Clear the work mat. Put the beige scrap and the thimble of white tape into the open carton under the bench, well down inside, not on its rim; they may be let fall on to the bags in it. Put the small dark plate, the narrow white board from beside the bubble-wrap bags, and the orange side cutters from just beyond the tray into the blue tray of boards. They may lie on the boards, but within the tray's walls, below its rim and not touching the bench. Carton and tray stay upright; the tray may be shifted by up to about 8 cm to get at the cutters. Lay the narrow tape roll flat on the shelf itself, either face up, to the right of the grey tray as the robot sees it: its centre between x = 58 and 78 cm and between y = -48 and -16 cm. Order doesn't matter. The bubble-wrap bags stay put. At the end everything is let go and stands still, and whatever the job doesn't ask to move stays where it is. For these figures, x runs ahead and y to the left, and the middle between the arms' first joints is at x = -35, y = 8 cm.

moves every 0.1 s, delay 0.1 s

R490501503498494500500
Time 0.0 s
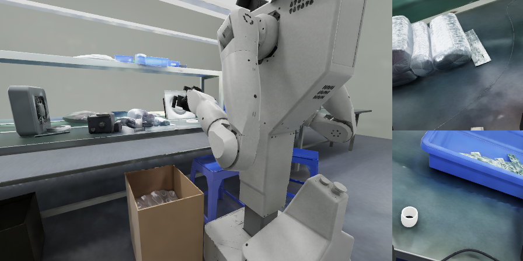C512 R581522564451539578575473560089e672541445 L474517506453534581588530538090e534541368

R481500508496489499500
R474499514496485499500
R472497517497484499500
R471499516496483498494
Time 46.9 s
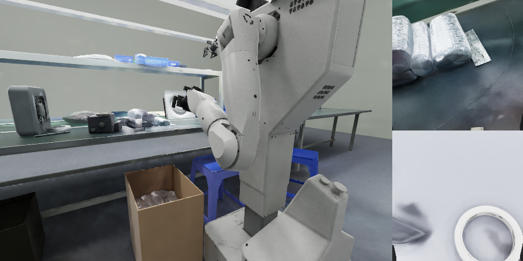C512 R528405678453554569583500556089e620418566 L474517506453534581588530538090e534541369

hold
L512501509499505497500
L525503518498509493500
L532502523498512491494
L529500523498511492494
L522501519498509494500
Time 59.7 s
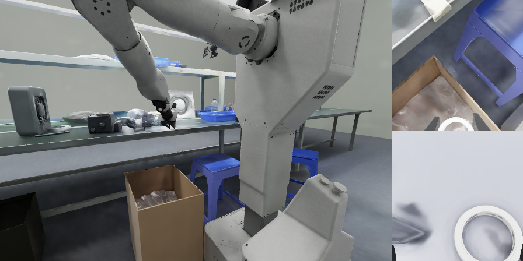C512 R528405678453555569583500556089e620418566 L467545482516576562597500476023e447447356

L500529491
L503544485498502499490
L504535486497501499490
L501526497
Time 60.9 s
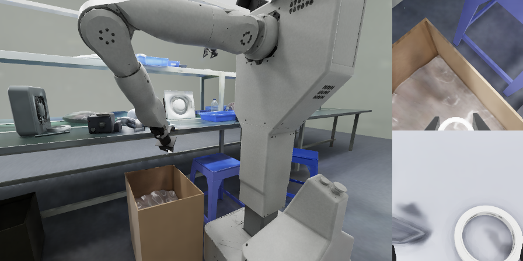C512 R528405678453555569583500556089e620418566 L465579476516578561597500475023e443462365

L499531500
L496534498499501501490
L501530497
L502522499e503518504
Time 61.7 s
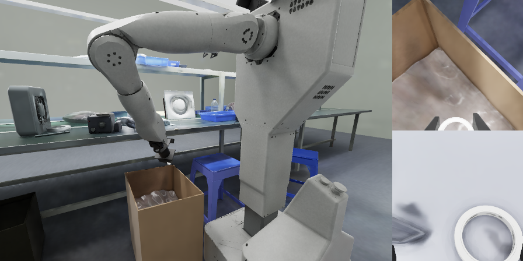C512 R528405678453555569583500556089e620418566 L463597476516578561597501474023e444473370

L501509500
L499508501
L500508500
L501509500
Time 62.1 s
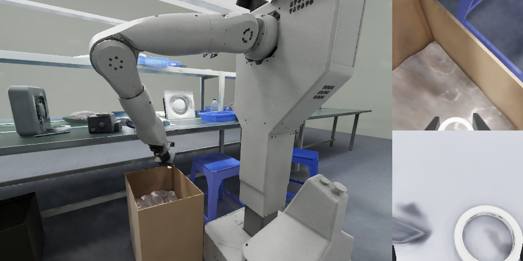C512 R528405678453555569583500556089e620418566 L463600475516578560597500474023e444476371

L501506500
L501503500499501500527
L501501499499501500527
L501501499499501500520
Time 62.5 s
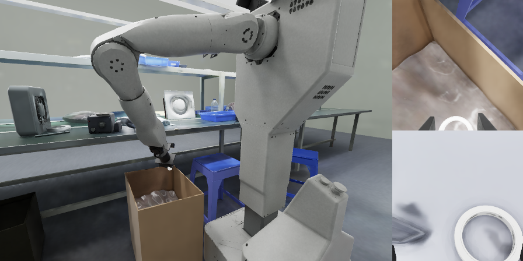C512 R528405678453555569583500556089e620418566 L463602475517578560596500473046e444477372

hold
hold
hold
hold
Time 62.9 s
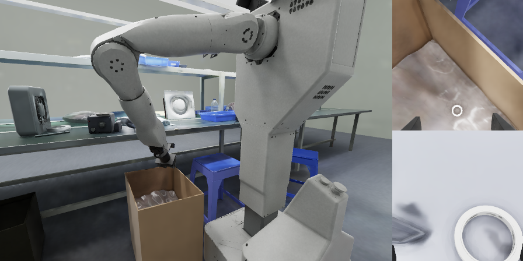C512 R528405678453555569583500556089e620418566 L464602475517579559596500473049e444477372

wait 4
L501492502500498501500
L501484502500497501500
L504466504500494500500
L501452506500491501500
L500441509500490502500
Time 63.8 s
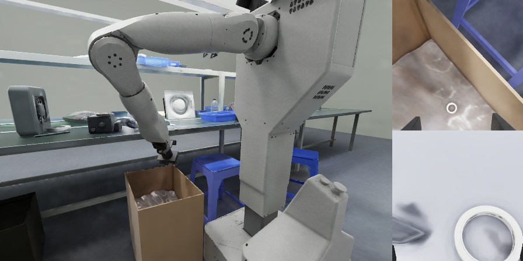C512 R528405678453555569583500556089e620418566 L466595475514580559598499478049e444473370

L501440508500490502500
L504441506500490501500
L505442505500490501500
L504441506500490501500
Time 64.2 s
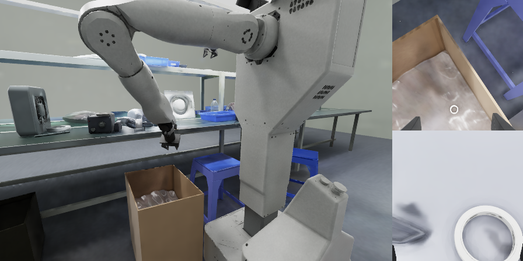C512 R528405678453555569583500556089e620418566 L467572478503580559600501493049e444460364

L504440507500490501500
L504441508500490502500
L505442508500490502500
L506445516499489501500
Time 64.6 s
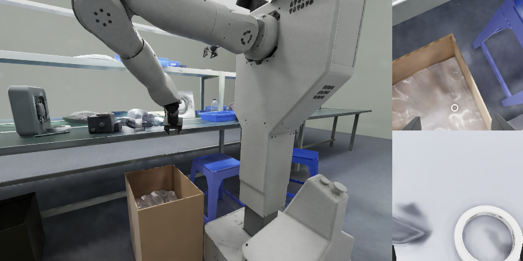C512 R528405678453555569583500556089e620418566 L469547481491581558599504510049e444451361

L505448525499488501500
L505465535501490501500
L507483537501492501500
L509495532500494500500
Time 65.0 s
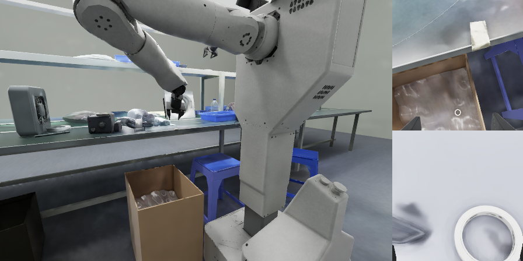C512 R528405678453555569583500556089e620418566 L469532491480581554596507525049e442453365

L507497525500496499500
L503497522501496500500
L498499517501496501500e499522515
L501502515e500521512
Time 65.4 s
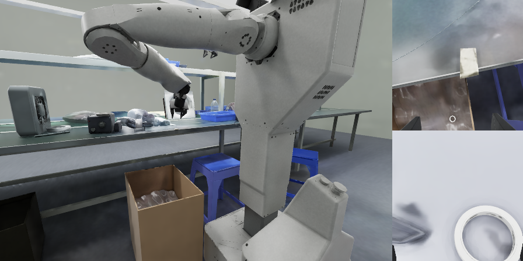C512 R528405678453555569583500556089e620418566 L470531500475581553594508532049e440464375

L503508509499498499500e501518511
L505513504497498498500
L504506506
L499498510501498500500
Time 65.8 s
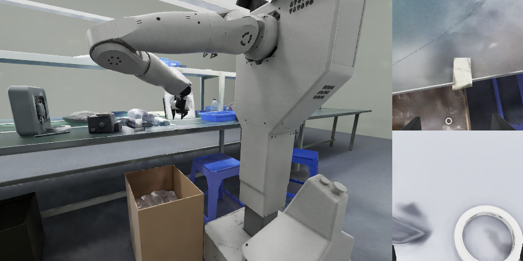C512 R528405678453555569583500556089e620418566 L472534504476583551594507534049e440470379

L498499509
L500500508
L500500505
L500499502
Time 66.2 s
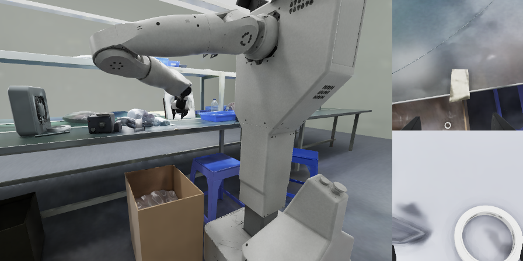C512 R528405678453555569583500556089e620418566 L471534507475582551593507535049e440473382

hold
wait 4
L495510509
L492522518500502501500
L493521516
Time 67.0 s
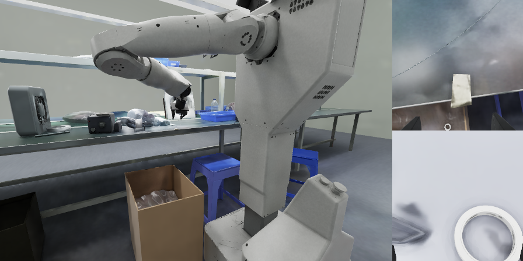C512 R528405678453555569583500556089e620418566 L469536509474582551593508535049e440475383

L498525512
L498528512500502499500
L497528507
L502522500
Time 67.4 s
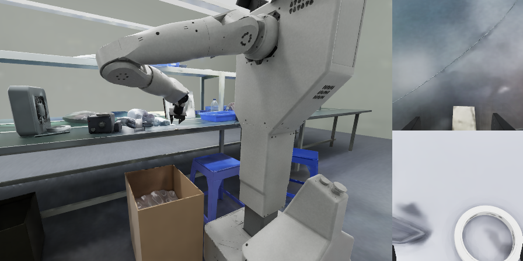C512 R528405678453555569583500556089e620418566 L466544515474581553594508533049e441480387

L503515498
L501512499
L500511499
L503510499
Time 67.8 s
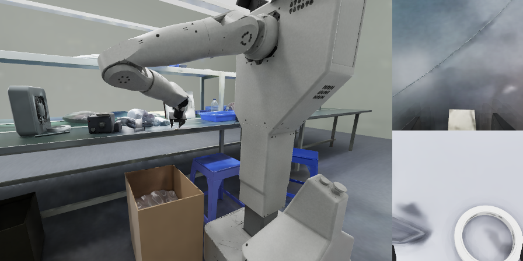C512 R528405678453555569583500556089e620418566 L467549515475581552594508533049e441483388

L502507499499501500460
L501505499499501500460
L501503499500500500475
L501502499500500500490
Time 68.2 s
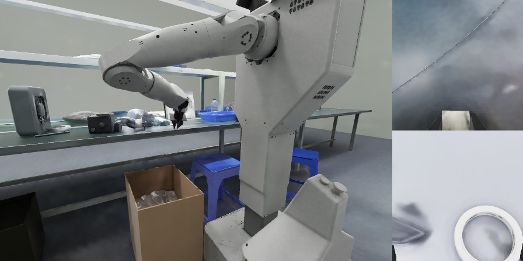C512 R528405678453555569583500556089e620418566 L467551515475582552594508533019e441483388

L502502499500500500490
L502502499500500500490
L501498499
L501493499
L500483499
L500474500
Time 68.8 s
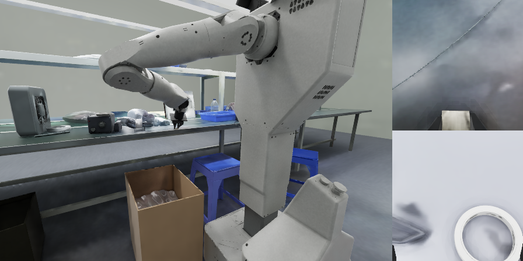C512 R528405678453555569583500556089e620418566 L468551515476582552594507532019e441483388

L497474502
L496479503
L499491500
L500497499
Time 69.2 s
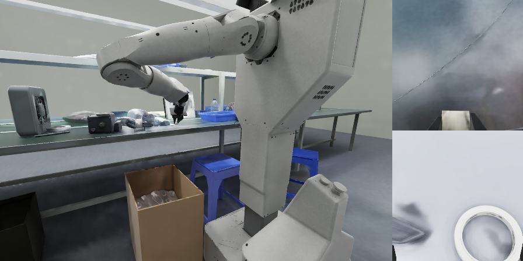C512 R528405678453555569583500556089e620418566 L468542516475581553594507533020e440480388

hold
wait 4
L489497489
L479493479500500499490
L477494479
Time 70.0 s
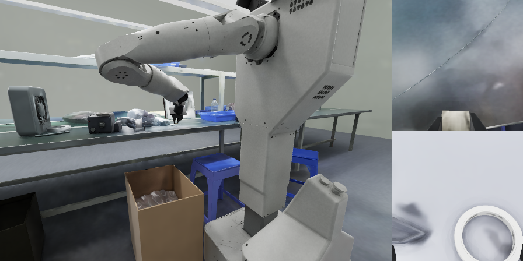C512 R528405678453555569583500556089e620418566 L467542513477582553595506531020e440478386

L480495475
L489497471
L490497465500501499490
L489502461
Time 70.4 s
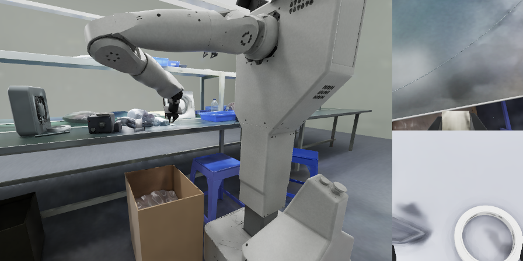C512 R528405678453555569583500556089e620418566 L461539503478582553595505532020e440466375

L494506461
L501508460500499499490
L502517467
L498525472
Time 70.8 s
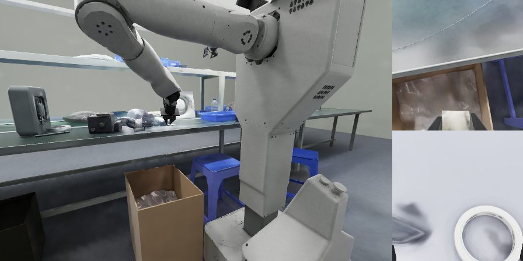C512 R528405678453555569583500556089e620418566 L459541489478582553594504533020e443454365

L498529476
L499533484500500498490
L497536491
L494538495
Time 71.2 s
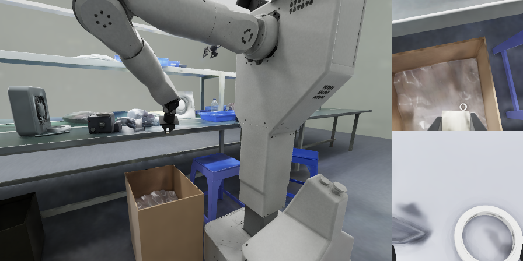C512 R528405678453555569583500556089e620418566 L458552480478582553594504533020e444453362

L500539497
L501539499
L498539499500500498490
L498539499
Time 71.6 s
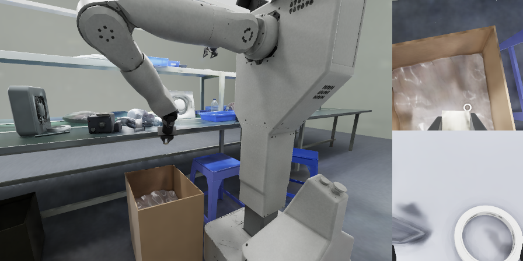C512 R528405678453555569583500556089e620418566 L457569479479582553594503533020e444461365

L497538499
L499539499501501499490
L500539499
L499537498
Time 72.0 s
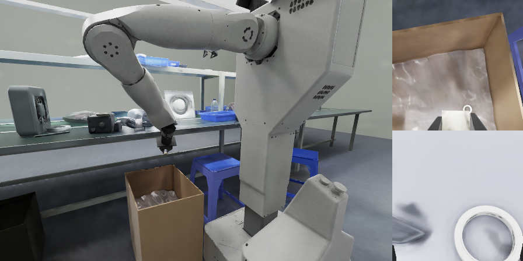C512 R528405678453555569583500556089e620418566 L455582478480582554594502533020e444469368

L500532499e506525503
L500525500e506521501
L501524498e506518501
L503524494
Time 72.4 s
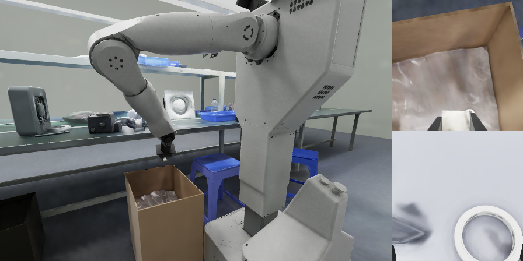C512 R528405678453555569583500556089e620418566 L454592479480582554594502533020e445476369

L504518497500500498490
L501511501
L498509500
L499509500
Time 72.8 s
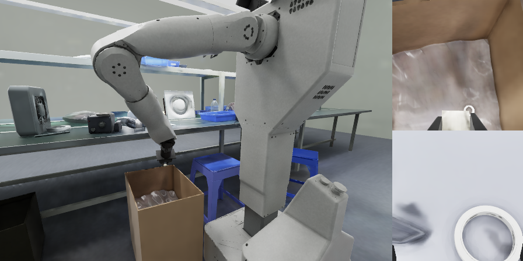C512 R528405678453555569583500556089e620418566 L454598477481582554594500533019e447480370

L500509501
L501509500
L501508500
L501505500500500500528
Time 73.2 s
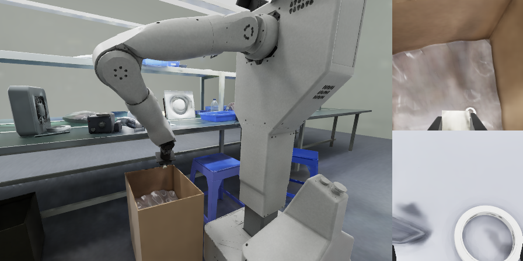C512 R528405678453555569583500556089e620418566 L454601477481582554594500533019e447482371

L502503500500501500528
L502502500501501500520
hold
hold
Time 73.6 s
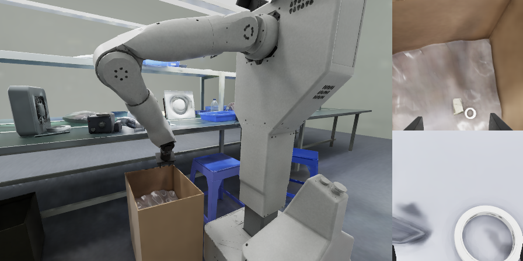C512 R528405678453555569583500556089e620418566 L454602478481582554594500533046e447483371

hold
hold
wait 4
L501492501
L501484502499499500500
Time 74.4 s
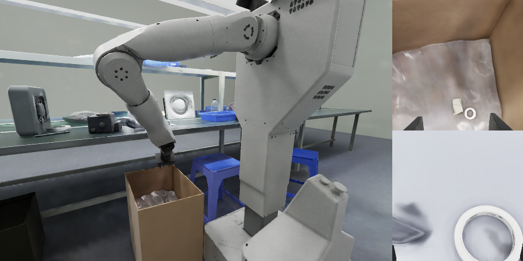C512 R528405678453555569583500556089e620418566 L454602477481582555595500532046e447482371

L503466504
L502452506499497501500
L499441510501497501500
L500439510501498501500
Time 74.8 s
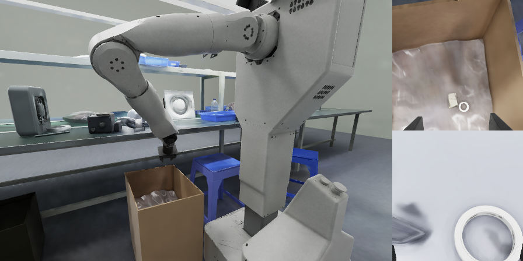C512 R528405678453555569583500556089e620418566 L457587479480582553594500535046e445474368

L502441507499498501500
L503442506
L504440508500498501505
L502441507500497501505
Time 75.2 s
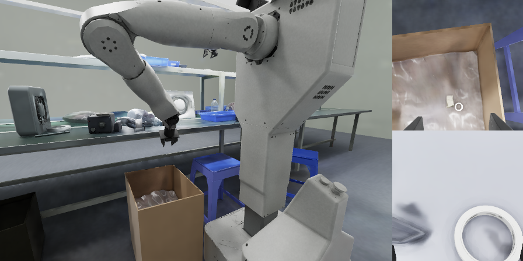C512 R528405678453555569583500556089e620418566 L459564481478583551592501538048e443462366

L504441508500498501500
L503441508499498501500
L504443515
L503445522500498501500
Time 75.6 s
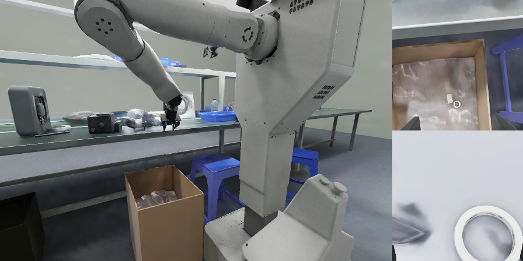C512 R528405678453555569583500556089e620418566 L461545484477584549591501541050e443455364

L503459530501498501505
L505474534501499500505
L506482535500499499500
L504490537500498499500
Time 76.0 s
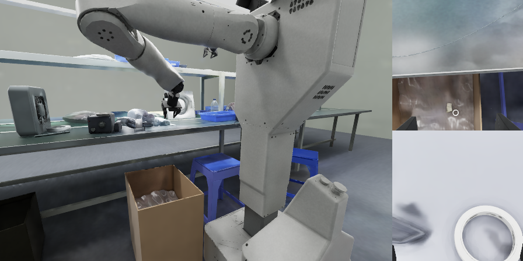C512 R528405678453555569583500556089e620418566 L461531494473584547590503544055e441459369

L502494541e498548533
L501497542501499500500e497538537
L504506538e492516542
L502506543498499499500e485494553
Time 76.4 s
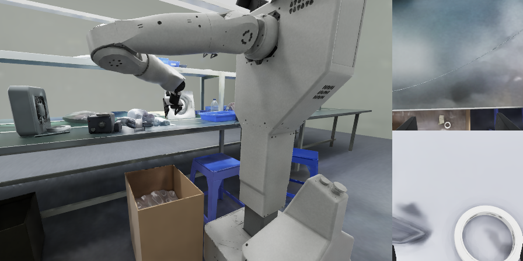C512 R528405678453555569583500556089e620418566 L462530507473584547589502546055e440471380

L494493558500498502500e479476569
L492491554501497502500e479472565
L493495562500497502500e479469577
L494497572499497502500e479467588
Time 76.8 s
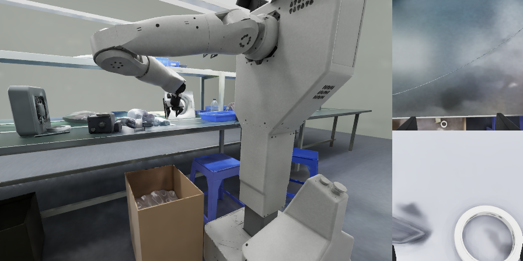C512 R528405678453555569583500556089e620418566 L463532511474585546589502546055e438471386

L492496582499496503500e480465599
L490494576500497504505e482465591
L489494583499496504505e484464599
L488493575499497505500e486465590
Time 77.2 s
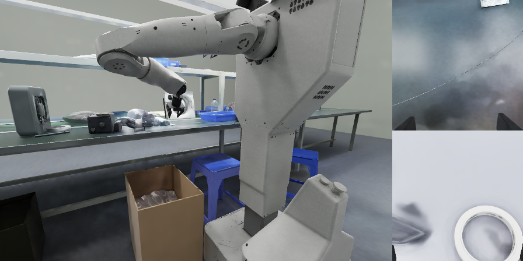C512 R528405678453555569583500556089e620418566 L464534518475585546588500547058e436471394

L487493580499497505500e489466593
L487491571499497505500e491467582
L487490571500497505500e494469580
L488490567500497505500e496473574
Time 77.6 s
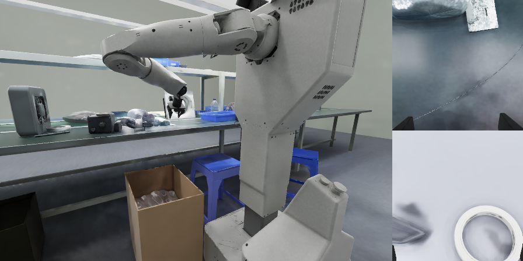C512 R528405678453555569583500556089e620418566 L463535528475586544587501548059e434468407

L489489562500497505500e499477567
L491488554500498504500e501481556
L494488543501499503500e502487543
L498489529
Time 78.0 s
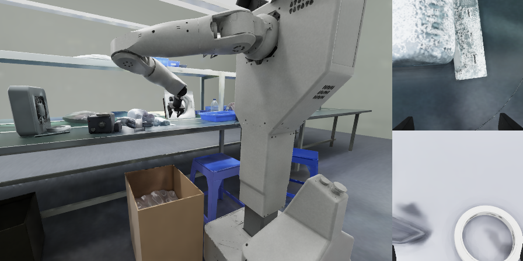C512 R528405678453555569583500556089e620418566 L460535543470586542586505551059e434464423

L501495513
L498502506
L499502506
L501501507
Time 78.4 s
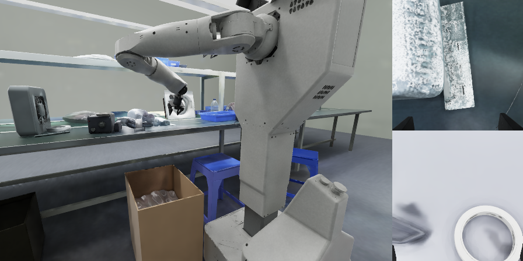C512 R528405678453555569583500556089e620418566 L459532550469584544586505551059e434462429

L502501506499499500500
L502500503
L502499501
L499496502
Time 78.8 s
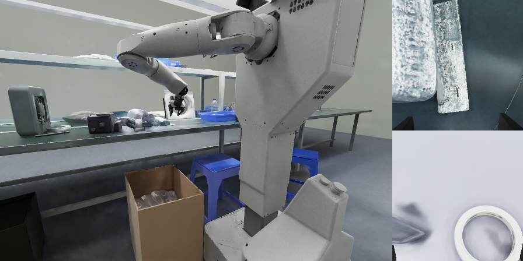C512 R528405678453555569583500556089e620418566 L460534551469585543586506551059e435462432

L499496501
L499497501
L499498500
hold
